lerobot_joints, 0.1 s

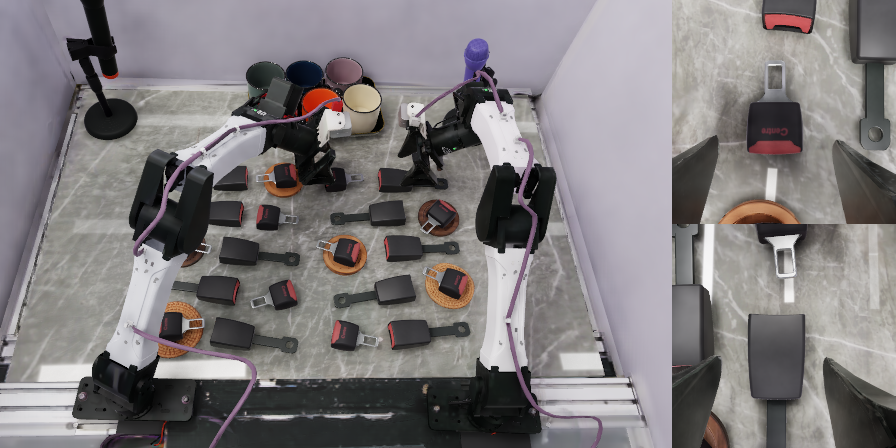R joints 2 146 131 -77 -55 -91, 490 -176 75, -3 82 -58, 100 4 0, 75. L joints -25 138 112 -28 44 42, 484 -16 80, 12 -81 -57, -99 -14 0, 81. Camera -165 12 963, 49 -4 -87, 2 -100 6
{"right_j1.pos": 1.9, "right_j2.pos": 146.1, "right_j3.pos": 131.4, "right_j4.pos": -77.1, "right_j5.pos": -55.0, "right_j6.pos": -90.6, "right_grip.pos": 84, "left_j1.pos": -25.0, "left_j2.pos": 137.5, "left_j3.pos": 112.5, "left_j4.pos": -28.3, "left_j5.pos": 44.1, "left_j6.pos": 42.2, "left_grip.pos": 91}

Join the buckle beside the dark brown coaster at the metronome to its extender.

{"right_j1.pos": 2.0, "right_j2.pos": 146.9, "right_j3.pos": 129.8, "right_j4.pos": -74.7, "right_j5.pos": -54.8, "right_j6.pos": -90.9, "right_grip.pos": 83, "left_j1.pos": -25.1, "left_j2.pos": 138.7, "left_j3.pos": 111.2, "left_j4.pos": -26.2, "left_j5.pos": 43.2, "left_j6.pos": 42.0, "left_grip.pos": 90}
